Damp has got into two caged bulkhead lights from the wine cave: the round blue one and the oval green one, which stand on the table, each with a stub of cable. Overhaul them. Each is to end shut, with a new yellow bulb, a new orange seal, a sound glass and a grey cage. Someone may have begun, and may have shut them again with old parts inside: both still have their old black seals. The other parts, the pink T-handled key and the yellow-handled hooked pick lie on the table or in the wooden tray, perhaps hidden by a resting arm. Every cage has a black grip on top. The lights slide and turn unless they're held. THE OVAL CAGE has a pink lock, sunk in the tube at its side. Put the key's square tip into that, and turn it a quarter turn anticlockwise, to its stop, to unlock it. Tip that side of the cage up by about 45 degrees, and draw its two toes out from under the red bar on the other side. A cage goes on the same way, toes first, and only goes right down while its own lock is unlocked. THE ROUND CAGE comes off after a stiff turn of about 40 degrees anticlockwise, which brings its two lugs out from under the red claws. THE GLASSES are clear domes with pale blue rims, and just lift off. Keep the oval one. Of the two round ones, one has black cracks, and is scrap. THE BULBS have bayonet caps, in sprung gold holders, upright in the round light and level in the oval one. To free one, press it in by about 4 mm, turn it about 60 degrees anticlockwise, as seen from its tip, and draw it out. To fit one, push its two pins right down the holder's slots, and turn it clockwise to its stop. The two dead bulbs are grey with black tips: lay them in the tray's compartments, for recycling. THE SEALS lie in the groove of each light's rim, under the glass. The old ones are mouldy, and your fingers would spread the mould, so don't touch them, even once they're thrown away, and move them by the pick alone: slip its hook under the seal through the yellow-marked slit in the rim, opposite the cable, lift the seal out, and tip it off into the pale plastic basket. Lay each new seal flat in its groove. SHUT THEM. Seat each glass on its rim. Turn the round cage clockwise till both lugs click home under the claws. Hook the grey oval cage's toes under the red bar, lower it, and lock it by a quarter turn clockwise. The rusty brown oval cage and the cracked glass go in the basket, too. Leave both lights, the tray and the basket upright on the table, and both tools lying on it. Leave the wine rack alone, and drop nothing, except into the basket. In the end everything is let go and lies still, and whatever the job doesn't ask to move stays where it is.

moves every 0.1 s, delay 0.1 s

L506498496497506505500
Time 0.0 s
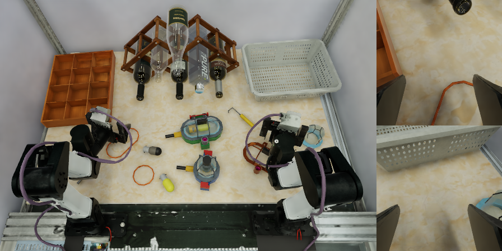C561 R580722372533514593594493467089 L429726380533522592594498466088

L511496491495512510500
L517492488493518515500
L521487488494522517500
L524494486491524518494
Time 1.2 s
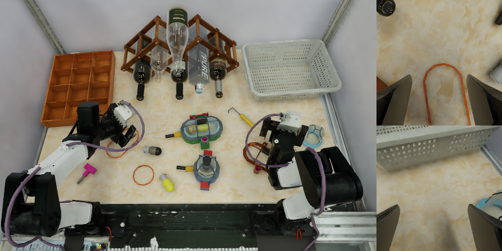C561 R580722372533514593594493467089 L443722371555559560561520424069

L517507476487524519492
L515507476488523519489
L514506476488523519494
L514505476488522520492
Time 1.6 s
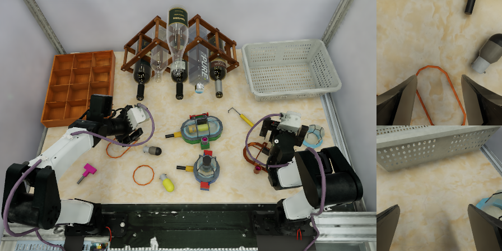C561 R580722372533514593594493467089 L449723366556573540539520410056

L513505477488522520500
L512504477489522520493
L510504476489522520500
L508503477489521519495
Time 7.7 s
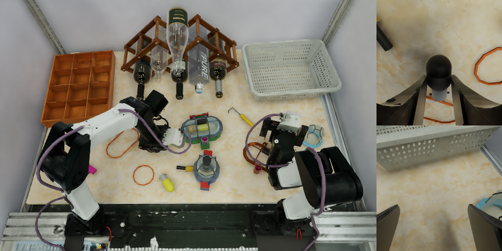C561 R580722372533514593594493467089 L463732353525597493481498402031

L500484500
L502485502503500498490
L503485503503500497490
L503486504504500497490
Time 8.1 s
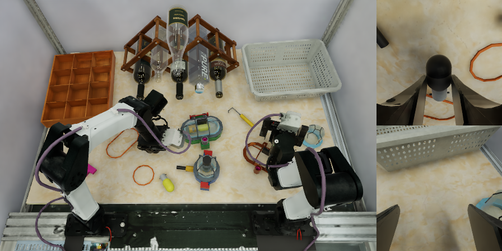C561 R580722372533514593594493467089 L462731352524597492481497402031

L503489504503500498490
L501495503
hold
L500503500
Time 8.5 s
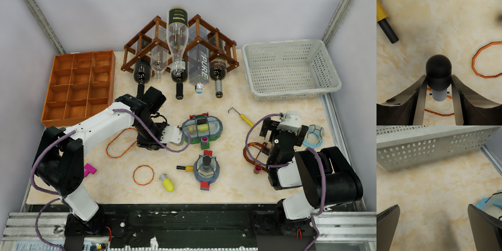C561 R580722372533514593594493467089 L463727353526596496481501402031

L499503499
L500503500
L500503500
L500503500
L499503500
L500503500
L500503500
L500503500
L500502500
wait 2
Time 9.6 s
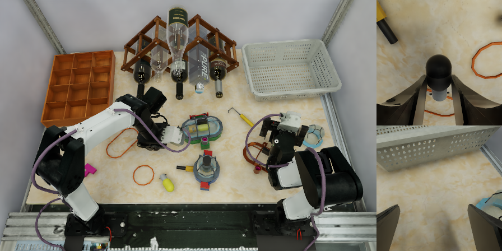C561 R580722372533514593594493467089 L463727353526596495481500402031

hold
L488494507500496500490
L475488514500491500490
L472486516500490500490
L465483519500487500490
L465481517500488500490
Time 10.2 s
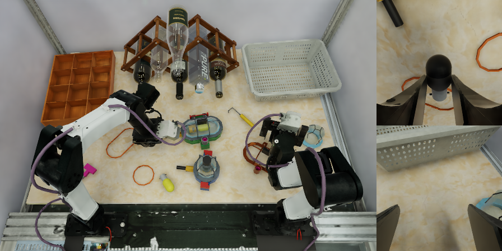C561 R580722372533514593594493467089 L458726356526596497490500401031

L463479517500487500490
L459480519500486500490
L458483519500486500490
L458486518499487500490
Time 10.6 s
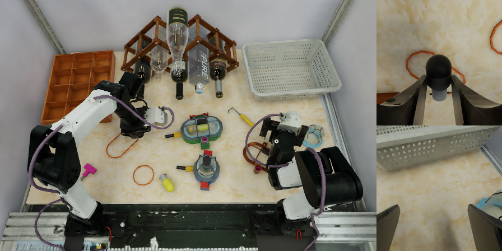C561 R580722372533514593594493467089 L447720363526597502505500400031

L458492518499487500490
L458496518498487501490
L459499517498487500490
L459498519498487500490
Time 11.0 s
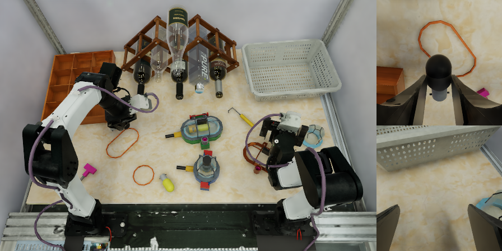C561 R580722372533514593594493467089 L434718370525597506522500402031

L458498520499486500490
L458498520499486500490
L458499519499486500490
L458499518499485500490
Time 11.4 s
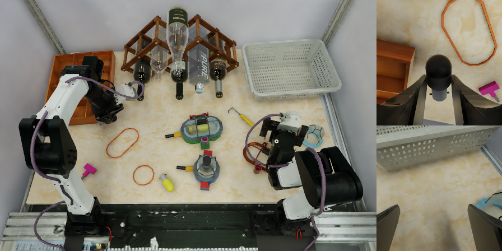C561 R580722372533514593594493467089 L422718378524597509536500407031

L459499518499485500490
L458498518499484500490
L457498519498484500490
L458498518498484500490
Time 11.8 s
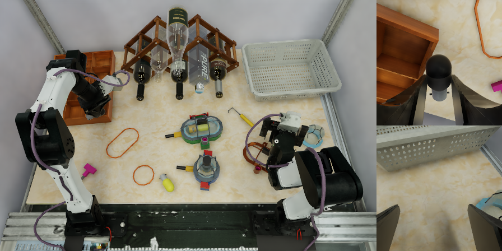C561 R580722372533514593594493467089 L409718385522597513550500413031

L457499516498484500490
L460499513498484500490
L464499511498486500490
L470498508498488501490
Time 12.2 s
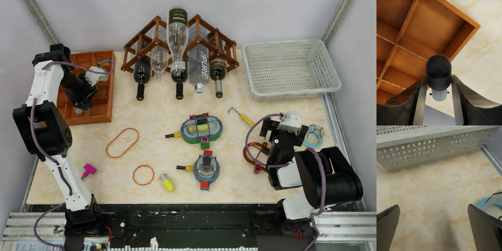C561 R580722372533514593594493467089 L397718392520597517563500422031

L475499505497490501490
L479499502497491501490
L480499501497492501490
L481499499498493501490
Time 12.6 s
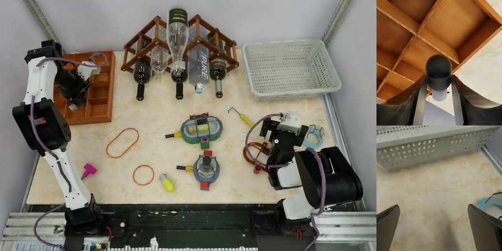C561 R580722372533514593594493467089 L391718397519597518569500428031

L483499499498494501490
L484499499498495501490
L484499500498495501490
L484500499498495501490
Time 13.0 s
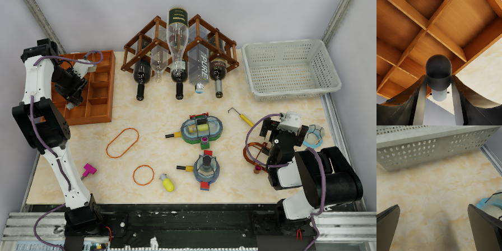C561 R580722372533514593594493467089 L388717398518597518573499431031

L486500497498495501490
L488500496498496502490
L491499496498497502490
L492499496499498502490
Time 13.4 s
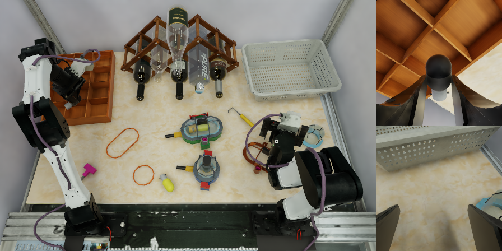C561 R580722372533514593594493467089 L386718399518597518575499433031

L492499496
L492500496
L493500496
L494500497
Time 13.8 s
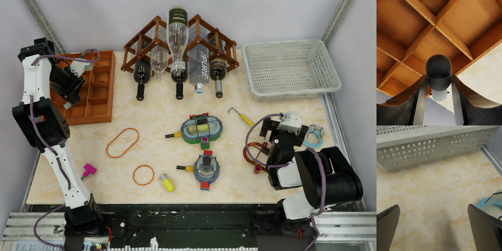C561 R580722372533514593594493467089 L385718398517597518575499434031

L497500498
hold
hold
hold
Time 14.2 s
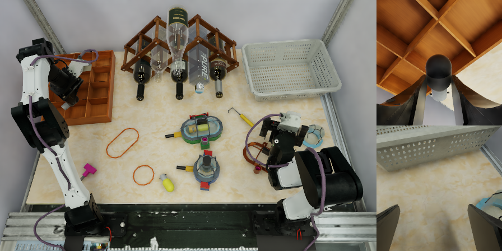C561 R580722372533514593594493467089 L384718398516597518576500435031

R509491498494502504500 L499513500
R517483496487505508500 L497527501
R524476495482507511500 L496535501
R526480494478508514500 L495532505503499501490
R523511487468506515500 L494527510505499502490
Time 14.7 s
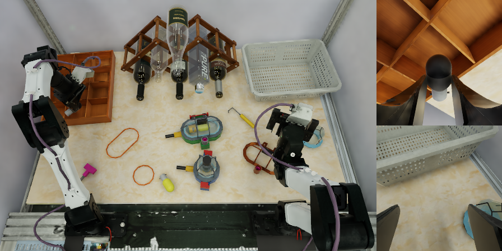C561 R586709373538516591592499461089 L384726395518598513576495435031

R520534481461505517500 L495525512506500502490
R519534479463505518494 L496515509505500501490
R519524481468505518494 L497507509505500501490
R519518483471506518493 L497501509504500501490
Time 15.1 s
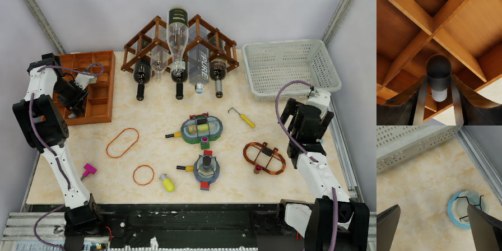C561 R595711371541545579589499455086 L384734396517598514576496435031

R518514484473506517500 L498500507503500501490
R510510487480504513500 L499500505
R508507488483504512500 L499500505
R508505488485504511500 L499500504
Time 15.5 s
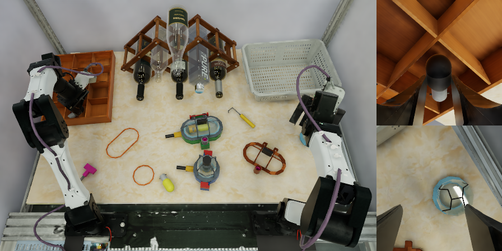C561 R602714368538568563586500449081 L383734397516597516576498435031

R511501491486504511500 L499500503
R509499494490504508500
R506500493491503507500
R504500494491502506500
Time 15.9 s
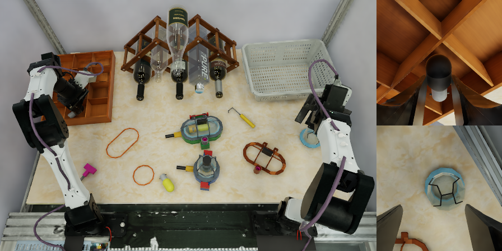C561 R605715366534578553584500446081 L383734398516597517576499435031

R507498495492503506500
R510497496492504506500
R509497495492504506500
R508497496492503506500
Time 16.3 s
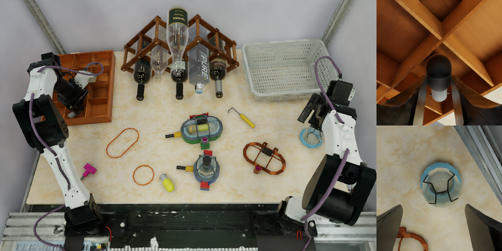C561 R607716365531583546583500443081 L383734398516597517576499435031

R504497497495502504500
R502497497497501503500
R500497497
R501496498
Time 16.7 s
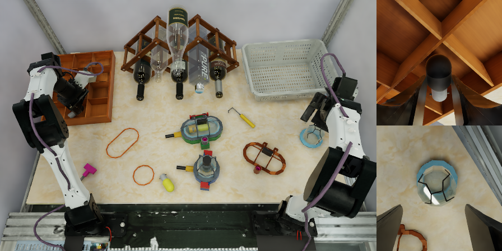C561 R608716364529586541582500442081 L383734398516597517576499435031

R502495499
R502495499
R502495500
R501496501
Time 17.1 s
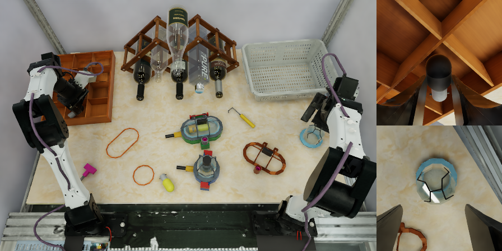C561 R608716364529587540581500442081 L383734398516597517576499435031

R500498501
hold
hold
hold
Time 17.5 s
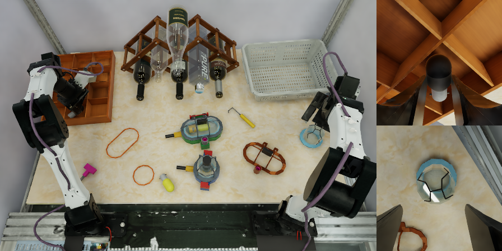C561 R609715364529587541581500442081 L383734398516597517576499435031

R505512505500502500500 L500500500500500500514
R509523509500504500500 L500500500500500500509
R510529510500504500500 L500500500500500500508
R510531508501504499500
R506529504501503499500 L500489500
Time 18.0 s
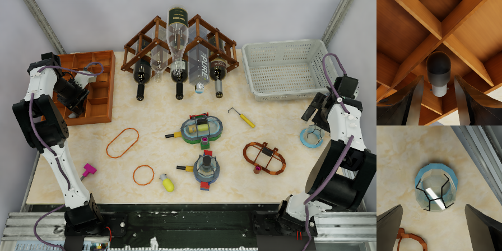C561 R610720366528588539580500441081 L383734398516597517576499435040

R505529502502502498500 L500478500
R504521502 L500468500
R503515501 L501467498
R503508501 L502474494
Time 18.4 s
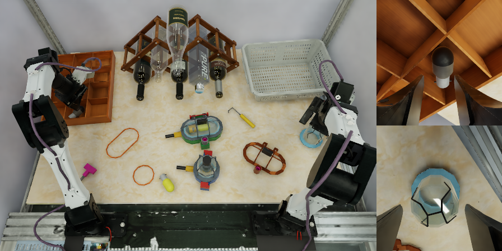C561 R611727366528588539580501440081 L382728400515597520576501435040

R503506500 L503480491497500499500
R502507498 L503484491497500498500
R501508497 L502486493497500499500
R501507496 L502487495
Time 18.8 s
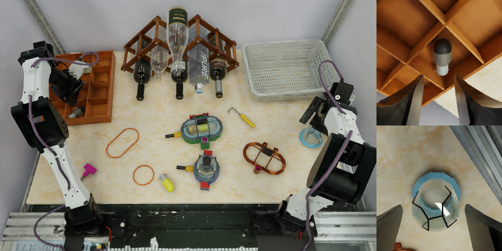C561 R611727367529587540580501440081 L382721399515597520576501435040

R502504498 L502490496
R502501499 L502492495
R502499500 L502492495
L502492496
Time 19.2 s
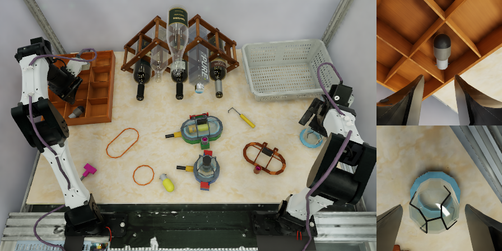C561 R611728367530587540580501439081 L382717399515597519576501435040

L502494496
L502497496
L502500496
L502501497
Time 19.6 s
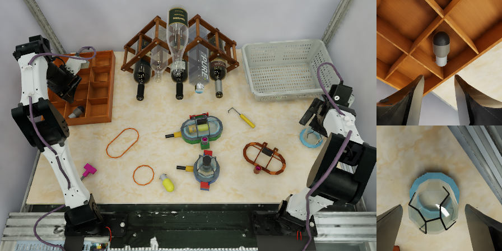C561 R612728367530587540579500439081 L383715399515597519576500435040

hold
hold
hold
hold
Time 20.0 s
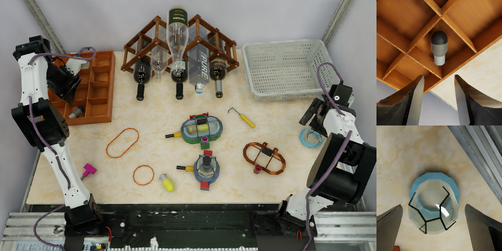C561 R612728367530587540579500439081 L383715398516597518576499435040

hold
R500500499499500501460
R500500499499500501460
R500500499499500501460
R499500500499500501460
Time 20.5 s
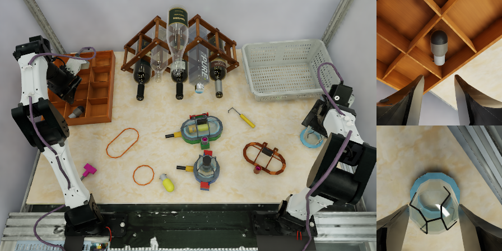C561 R612728366530587540579500439063 L383715398516597518576499435040

R499500500499500501460
R499500500499500501460
R499492500
R499484500
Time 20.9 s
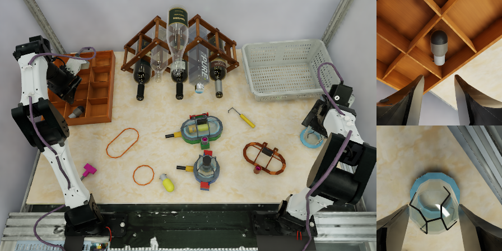C561 R612728366530587539579500439063 L383715398516597518576499435040

R500470501
R501457504
R502461506504500498490
R501471505505500498490
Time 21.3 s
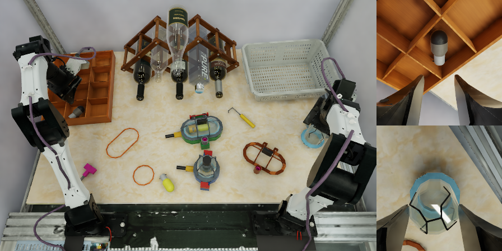C561 R611723365529589535579499439063 L383715398516597518576499435040

R500482502504500498490
R500485503504500498490
R502484506505500497490
R502484508506500497490
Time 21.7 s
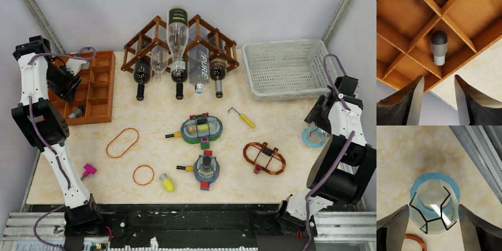C561 R611721364528590534579499439063 L383715398516597518576499435040

R503484508507500497490
R503486508506500497490
R502491507504499498490
R502496506
